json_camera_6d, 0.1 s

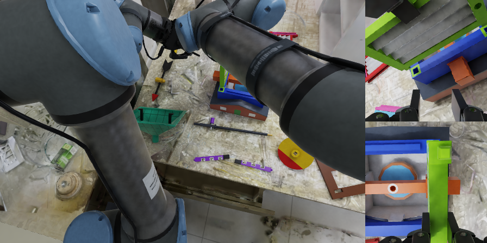R 150 -232 789, 12 39 91, -94 -25 24, 17. L 56 -256 844, 81 23 54, -42 87 25, 32. Camera 885, -13 -40 -91
{"right": {"position": [0.150, -0.232, 0.789], "rotation": [-0.318, 0.886, -0.337, -0.940, -0.248, 0.235], "gripper": 0.017}, "left": {"position": [0.056, -0.256, 0.844], "rotation": [0.408, 0.429, -0.806, -0.419, 0.872, 0.253], "gripper": 0.032}}

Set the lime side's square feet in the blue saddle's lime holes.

{"right": {"position": [0.150, -0.231, 0.793], "rotation": [-0.317, 0.886, -0.337, -0.940, -0.247, 0.236], "gripper": 0.000}, "left": {"position": [0.056, -0.256, 0.844], "rotation": [0.408, 0.428, -0.806, -0.417, 0.873, 0.253], "gripper": 0.032}}
